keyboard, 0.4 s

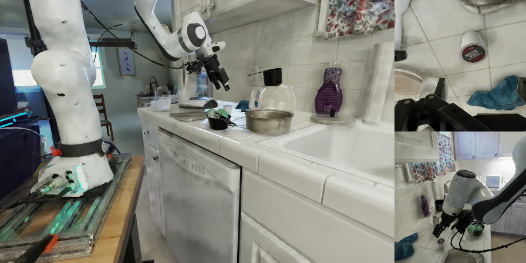R 122 73 969, 43 89 16, -35 0 94, 83. Camera 197, -1 27 96, 100 3 0

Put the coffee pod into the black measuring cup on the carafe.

> d8 f23 w2
